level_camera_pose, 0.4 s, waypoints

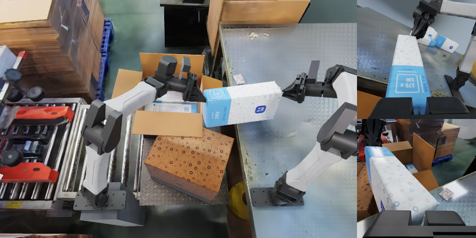R 432 724 513, -81 43 40, 44 -2 90, 0. L 103 711 474, 97 22 -10, 1 -44 -90, 0. Camera 1212, 0 88 48, 100 0 0
R608681378419543540544498590000 L526678368597522490501456410000

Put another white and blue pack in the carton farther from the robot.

R593675372411535530537514592000 L520673364597520486498450414000
